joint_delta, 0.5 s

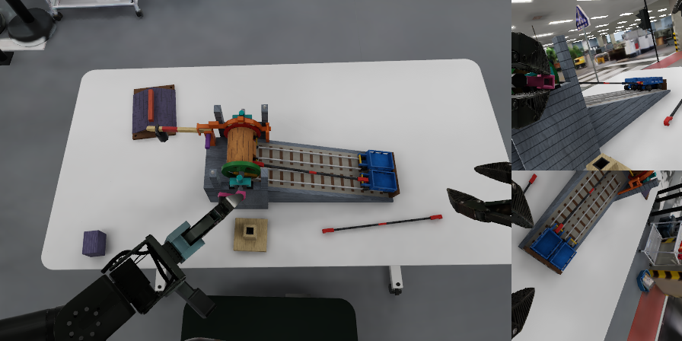R joints -75 -110 90 -126 -71 20 18, 396 -368 222, 60 43 -67, 58 -82 0, 71. L joints -25 70 -80 -134 -64 30 2, 375 64 167, 71 -66 -25, 0 36 -93, 18. Camera 146 -4 860, 39 4 -92, 2 -100 -4

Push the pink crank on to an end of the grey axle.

R500500500500500500500501 L502494502517533493548482
